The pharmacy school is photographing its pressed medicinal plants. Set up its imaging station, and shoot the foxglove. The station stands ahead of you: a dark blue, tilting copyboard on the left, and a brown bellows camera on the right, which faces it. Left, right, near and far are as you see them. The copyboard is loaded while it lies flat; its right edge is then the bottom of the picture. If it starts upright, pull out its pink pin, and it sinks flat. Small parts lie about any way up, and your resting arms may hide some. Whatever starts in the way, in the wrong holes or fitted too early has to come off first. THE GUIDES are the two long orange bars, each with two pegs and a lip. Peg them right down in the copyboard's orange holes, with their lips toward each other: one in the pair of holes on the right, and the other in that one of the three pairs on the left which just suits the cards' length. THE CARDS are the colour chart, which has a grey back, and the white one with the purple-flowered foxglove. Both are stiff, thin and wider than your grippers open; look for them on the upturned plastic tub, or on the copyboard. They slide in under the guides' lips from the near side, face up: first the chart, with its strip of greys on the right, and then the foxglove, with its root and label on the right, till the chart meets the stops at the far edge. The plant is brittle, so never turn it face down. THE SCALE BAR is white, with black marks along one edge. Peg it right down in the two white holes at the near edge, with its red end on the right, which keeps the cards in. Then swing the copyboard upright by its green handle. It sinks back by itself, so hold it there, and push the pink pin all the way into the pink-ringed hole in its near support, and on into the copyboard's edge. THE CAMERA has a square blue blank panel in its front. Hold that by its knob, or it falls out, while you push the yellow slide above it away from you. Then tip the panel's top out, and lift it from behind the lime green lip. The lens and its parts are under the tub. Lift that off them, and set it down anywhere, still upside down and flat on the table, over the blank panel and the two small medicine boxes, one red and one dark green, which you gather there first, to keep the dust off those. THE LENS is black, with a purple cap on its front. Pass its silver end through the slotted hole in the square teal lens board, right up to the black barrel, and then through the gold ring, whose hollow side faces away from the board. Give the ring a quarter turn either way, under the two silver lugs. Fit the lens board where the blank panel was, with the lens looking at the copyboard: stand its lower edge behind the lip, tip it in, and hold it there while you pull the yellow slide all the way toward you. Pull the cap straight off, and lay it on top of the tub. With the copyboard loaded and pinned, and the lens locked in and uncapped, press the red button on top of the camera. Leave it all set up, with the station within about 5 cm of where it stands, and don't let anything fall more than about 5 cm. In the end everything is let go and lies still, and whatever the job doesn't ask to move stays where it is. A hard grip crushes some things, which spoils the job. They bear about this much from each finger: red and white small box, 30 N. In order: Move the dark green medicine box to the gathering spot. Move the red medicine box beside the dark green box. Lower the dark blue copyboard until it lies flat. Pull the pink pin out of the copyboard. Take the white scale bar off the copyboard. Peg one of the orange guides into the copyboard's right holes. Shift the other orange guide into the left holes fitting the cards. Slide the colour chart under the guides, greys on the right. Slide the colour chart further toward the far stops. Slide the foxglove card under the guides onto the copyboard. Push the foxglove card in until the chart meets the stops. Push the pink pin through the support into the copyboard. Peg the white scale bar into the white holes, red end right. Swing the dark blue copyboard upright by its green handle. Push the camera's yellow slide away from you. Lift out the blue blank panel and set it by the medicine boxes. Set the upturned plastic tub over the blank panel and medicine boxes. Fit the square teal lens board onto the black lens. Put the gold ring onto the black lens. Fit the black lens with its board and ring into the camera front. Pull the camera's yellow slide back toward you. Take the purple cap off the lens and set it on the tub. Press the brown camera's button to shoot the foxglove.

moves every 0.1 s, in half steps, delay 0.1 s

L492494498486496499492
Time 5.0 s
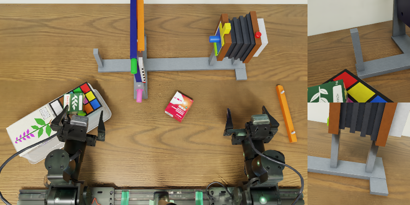C571 R571677306500512599599485502095 L451678309512513599598515487094

L486486496471492497492
L481464494464488496495
L478442496468486495500
L474442498469484494500
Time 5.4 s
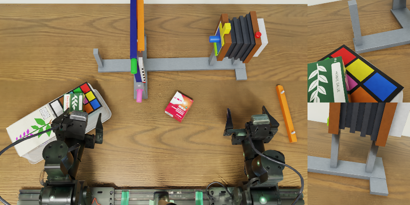C571 R571677306500512599599485502095 L450681307509534594598511486087

L473448501468484495500
L476448502468486495500
L476448502469486496500
L476448502469486496500
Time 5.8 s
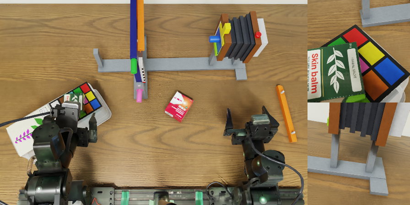C571 R571677306500512599599485502095 L446677305504557582599506491087

L477450503469486496500
L475450504469484496500
L475452504469484496500
L473454505469484496500
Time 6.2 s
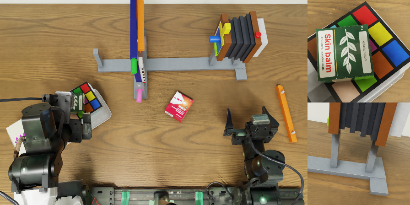C571 R571677306500512599599485502095 L443673303501576565600502496087

L474456507469484496500
L481474515482488500500
L487488523496492502500
L490498519
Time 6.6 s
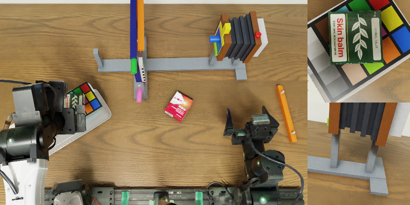C571 R571677306500512599599485502095 L440670303500588548600500501087

L492498520505496502500
L496504518
L497510515
L496516514
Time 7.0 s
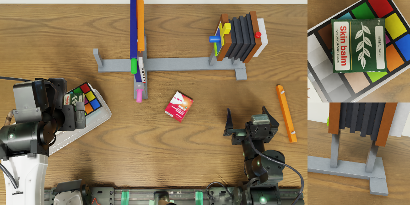C571 R571677306500512599599485502095 L440671305499587549600500502087

L497512511
L497508506
L497502506
L497500506
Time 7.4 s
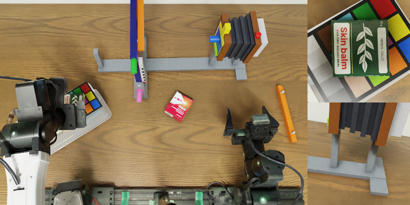C571 R571677306500512599599485502095 L439673306499587549600500503087

L497500506
L498500505
hold
hold
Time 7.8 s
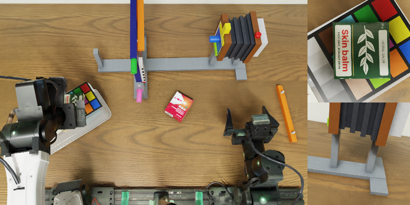C571 R571677306500512599599485502095 L439673306498587550600500504087

hold
hold
hold
L501526515
L500550530
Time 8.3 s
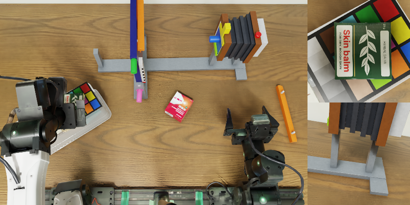C571 R571677306500512599599485502095 L439673307497586550600500504087

L500546518
L501546515493500499500
L501536520
L500540521
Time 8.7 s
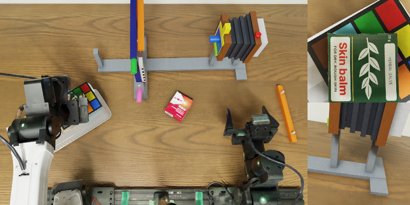C571 R571677306500512599599485502095 L439681312498587550600500504087

L501534511
L501526511
L501520511
L500520509
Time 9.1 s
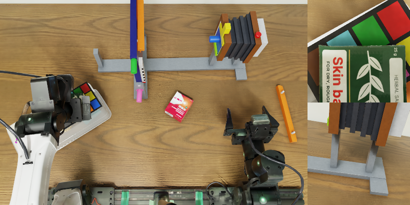C571 R571677306500512599599485502095 L439686315498587549600500504087

L499518507
L501516506
L501516506
L501516506
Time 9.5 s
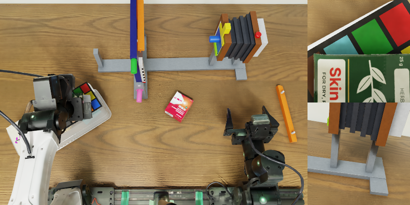C571 R571677306500512599599485502095 L439689316498587549600500504087

L500514504
L501508502
hold
hold
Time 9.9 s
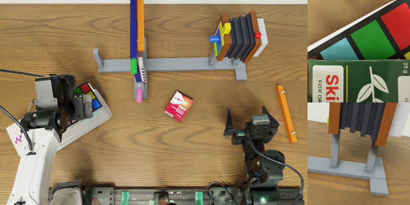C571 R571677306500512599599485502095 L439691317498587549600500504087

hold
L500500500500502500495
L500500500500502500495
L500500500500502500491
L500500500500500500491
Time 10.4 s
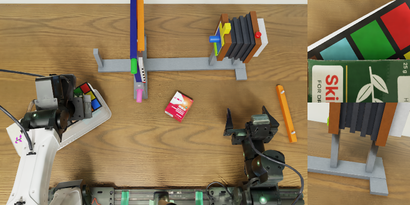C571 R571677306500512599599485502095 L439691317498587549600500504081

L500500500502500499491
L500500500500500500491
L500500500500500500491
L500498500500500500491
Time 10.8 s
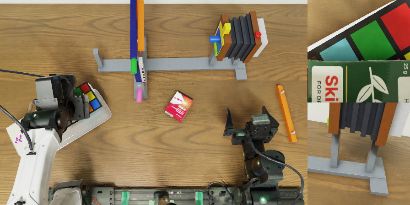C571 R571677306500512599599485502095 L439691317498587549600500504067

L500498500500500500491
L500500500500500500491
L500498500500500500491
L500498500500500500495
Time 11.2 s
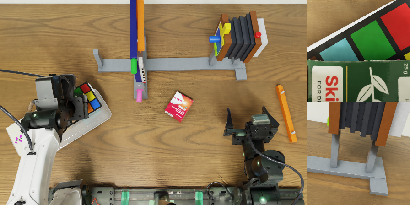C571 R571677306500512599599485502095 L439691317498587549600500504060

L500498500500500500495
L500498500500500500495
L500498500500500500506
hold
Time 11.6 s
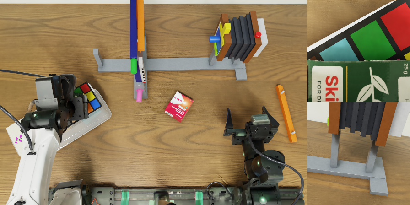C571 R571677306500512599599485502095 L439691317498587549600500504060

hold
L499482507506500499500
L499468514512500501500
L505426504512500501500
L509384495513500502500
L527392483516502500500
L544426472516500500500
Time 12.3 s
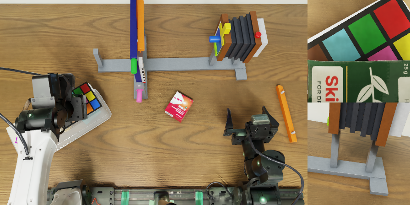C571 R571677306500512599599485502095 L440683314498588548600500503060

L552468452506498499500
L551488448502494499500
L548500445500492500500
L546512442497490499500
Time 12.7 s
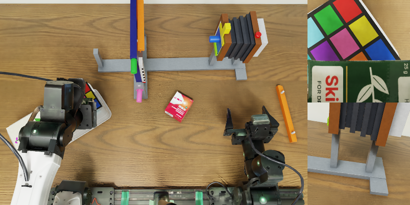C571 R571677306500512599599485502095 L451677306501586550600500497060

L548520450498488501500
L552522457500486500500
L553526463502484499500
L549534474504482500500
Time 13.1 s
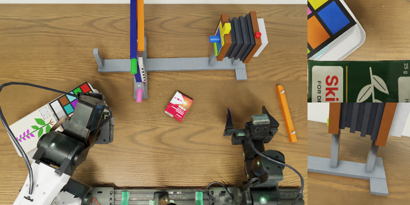C571 R571677306500512599599485502095 L463680297503588547600500493060

L549540485504480500500
L548544497504480500500
L548550506504482500500
L547556511504484500500
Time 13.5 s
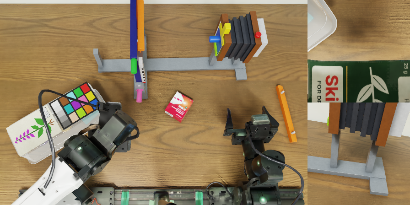C571 R571677306500512599599485502095 L474687294502588547600500494060

L545556512504488500500
L545558512505490502500
L548560513504492503500
L545560512504492503500
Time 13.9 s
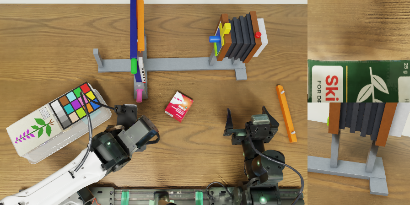C571 R571677306500512599599485502095 L484696295502588548600500496060

L533562512504492503500
L523558508504494503500
L514552506505494504500
L505532504505496504500
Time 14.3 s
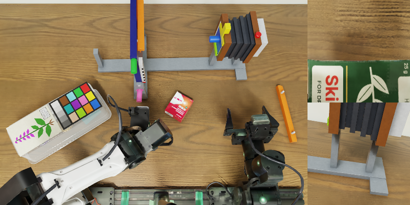C571 R571677306500512599599485502095 L492706297502588548600499497060

L497528504504496503500
L493526504504496503500
L490530503504496503500
L489528501502496504500
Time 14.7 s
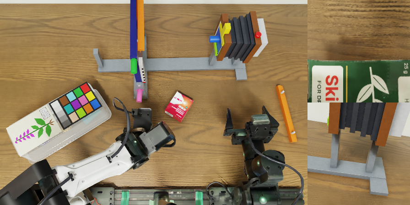C571 R571677306500512599599485502095 L493711297502588548600499497060

L489524501504496503500
L490522503504496503500
L490518503504496503500
L490516503505496504500
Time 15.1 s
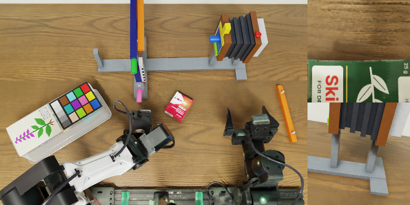C571 R571677306500512599599485502095 L493715297502588548600499498060

L492518502504496503500
L492516502504496503500
L492510502
L492506502
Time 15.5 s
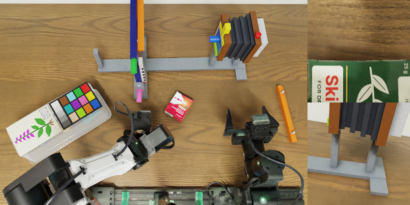C571 R571677306500512599599485502095 L492717297501588548600500498060

L493504504
L493504504
L493504504
L492502502
L494502501
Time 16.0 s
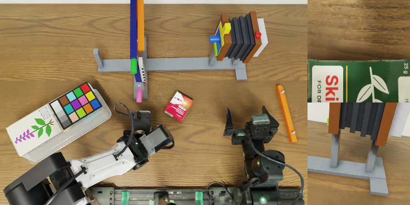C571 R571677306500512599599485502095 L492717297500588548600500499060

L498500501
hold
hold
L500500500500500500516
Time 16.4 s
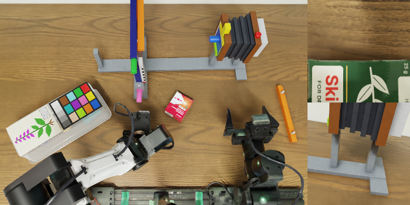C571 R571677306500512599599485502095 L491717297500587549600501500060

L500500500500500500516
L502500499498502501509
hold
hold
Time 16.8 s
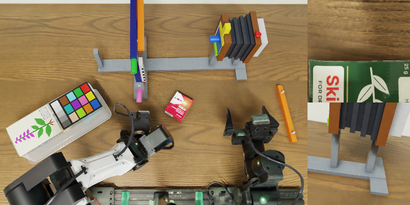C571 R571677306500512599599485502095 L491717297499587549600501500075

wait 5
L513486507502500495500
L525474514506500490500
R485504506487506505500 L529446503507500487500
R470508512474510511500 L526422489507500487500
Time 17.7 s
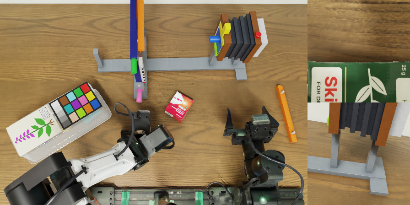C571 R570678306499513599599485503095 L492716297499587549600501499075

R481498510478516510500 L524424490508500485500
R498474513484528513500 L520418487509496484500
R499470514485532515500 L506420477506494490500
R495474516483528516500 L504420478507494492500
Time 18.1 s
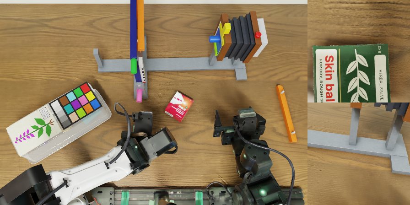C571 R563683307498531595599489506095 L493707293501587548600501496075

R495482516481530515500 L506410503514492488500
R491482516482530517500 L502404524518490491500
R484478517483526516500 L498406530519490490500
R480478518483528518500 L493404538521492493500
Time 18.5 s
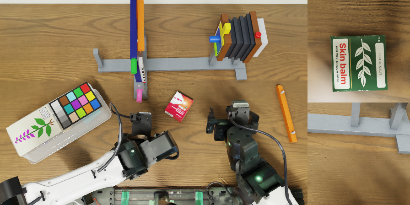C571 R559684308505547588600492499095 L492695291501587550600501497075

R475478520479528520500 L484404542521492498500
R476476519485524519500 L485420540520494499500
R476476522488524520500 L488418541520494496500
R474482519485522519500 L488412541520496496500
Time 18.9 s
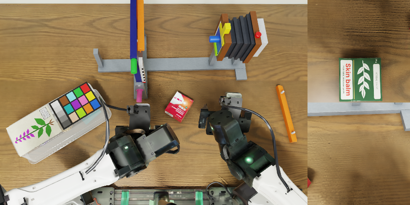C571 R555686310511562577599495490095 L491684295500583555600501499075

R468480521485522519500 L490402544522496495500
R466482521484520520500 L490396544522496495495
R461484521482518521500 L487396543523496497495
R458486520482518521500 L486400542523496497491
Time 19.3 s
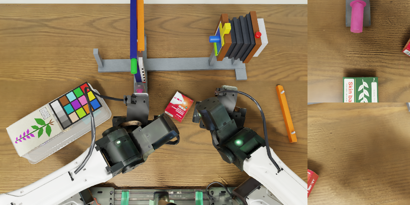C571 R551686311515573566598497481095 L491672300501579561600499500072

R457488521482518521500 L484400542521496498491
R457492521479518520500 L481400542521496498491
R458492520479518520500 L484402542521496498491
R458492520479518520500 L483406541520496499491
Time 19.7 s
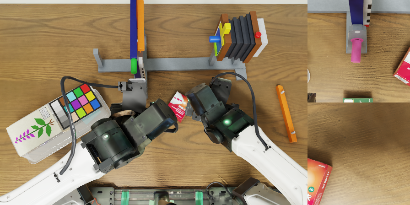C571 R546687313515583553596500473095 L491657305503573568600496500059

R458492518478518518500 L484408542519496501491
R456494519478516518500 L484410542519494501491
R453496523475520520500 L485450553515496503491
R449498523468522521500 L486490562511496503493
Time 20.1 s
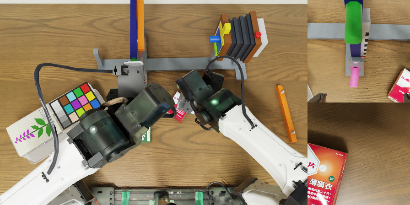C571 R540688314513591538594501466095 L490644311503567574600495501046

R446500526465524523500 L488508545506498503500
R444502527463526524500 L491516521499500507500
R443504526463526524500 L494512506
R446506522465524523500 L496506505
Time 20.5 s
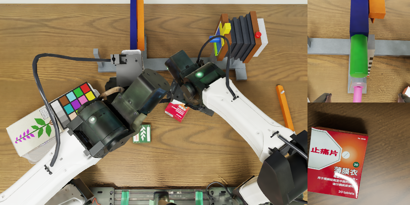C571 R532689317508598517590500457095 L489643317501564576600496502041

R458504518474520519500 L495504503
R474510514485514515500 L495504503
R486514512494510510500 L495504503
R494518510498508505500 L496504502
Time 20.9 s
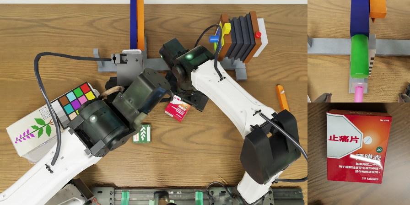C571 R526691318502600502587499450095 L489643318501565576600497502041

R498520510499506503500 L498504501
R503526505496506500500
R505530502495506498500
R507532501495506498500
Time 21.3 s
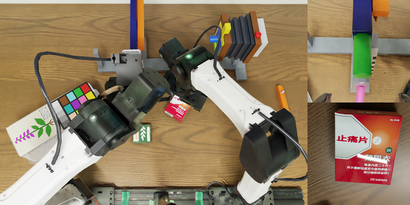C571 R525692319499600502586502449095 L489644318500565576600497502041

R507530501495504498500
R507522501496504497500
R507518501496504497500
R509516500
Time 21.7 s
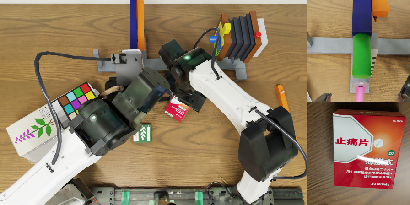C571 R524694319499600501586501448095 L489644318501565576600497502041

R508514502
R507514501
R508514502
R507512501
R507506501
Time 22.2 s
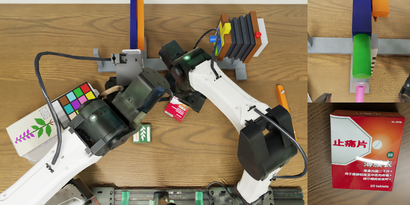C571 R525696319500600500585501448095 L489644318501565576600497502041

hold
hold
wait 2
R501530502
R501558502500504500500
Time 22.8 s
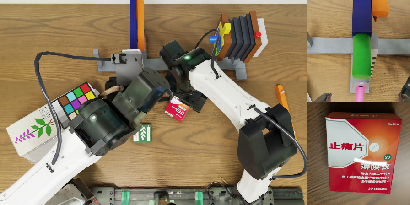C571 R525697320500600501585501447095 L489644318501565576600497502041

R504552495
R505548493496504497500
R500542500
R500544500
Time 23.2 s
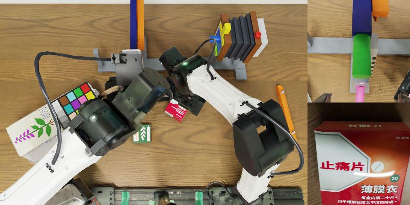C571 R525705320499600501584501445095 L489644318501565576600497502041

R504536495
R503528496497502499500
R502522499
R500522500
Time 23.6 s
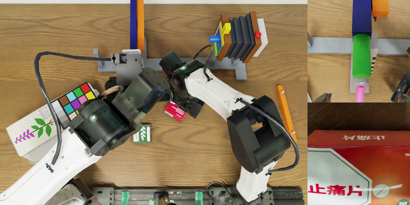C571 R526712320500600500583500445095 L489644318501565576600497502041

R501520497
R499518498
R499518498
R499518498
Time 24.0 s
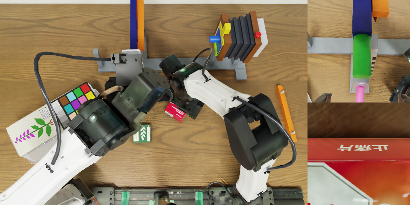C571 R526715320500600500583500444095 L489644318501565576600497502041

R501514497
R501508497
hold
hold
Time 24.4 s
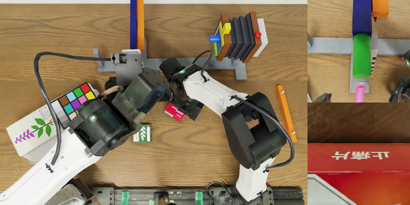C571 R526717319500600500583500444095 L489644318501565576600497502041

hold
R500502500500500500495
R500500500500500500495
R500500500500500500494
R500500500500500500494
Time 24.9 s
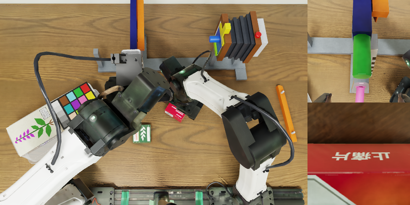C571 R526717319500600500583500444090 L489644318501565576600497502041

R500500500500500500494
R500500500500500500494
R500500500500500500494
R500500500500500500494
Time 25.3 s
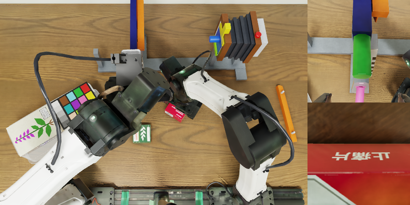C571 R526717319500600500583500444081 L489644318501565576600497502041

R500500500500500500494
R500500500500500500494
R500500500500500500494
R500500500500500500494
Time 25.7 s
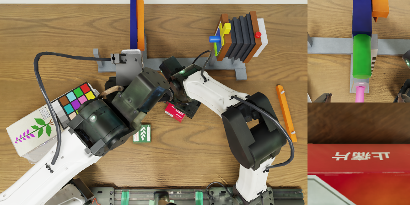C571 R526717319500600500583500444073 L489644318501565576600497502041

R500500500500500500494
R500500500500500500494
R500500500500500500494
R500500500500500500495
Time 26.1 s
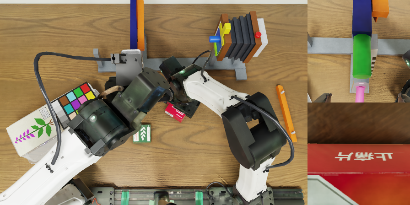C571 R526717319500600500583500444068 L489644318501565576600497502041

R500500500500500500495
R500500500500500500507
hold
hold
hold
